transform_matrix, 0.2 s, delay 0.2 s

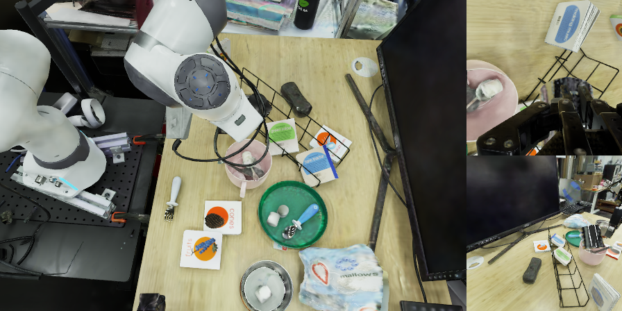R 411 94 214, 3 53 -85, -5 85 52, 14. Camera 456 -337 797, -3 46 -89, 100 7 0
matrix: -0.999 -0.046 0.026 0.411 -0.026 0.850 0.525 0.094 -0.046 0.524 -0.850 0.214; gripper: 0.014

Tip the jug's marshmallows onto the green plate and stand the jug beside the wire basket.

matrix: -0.704 -0.703 0.098 0.344 -0.555 0.630 0.543 0.062 -0.443 0.328 -0.834 0.148; gripper: 0.000
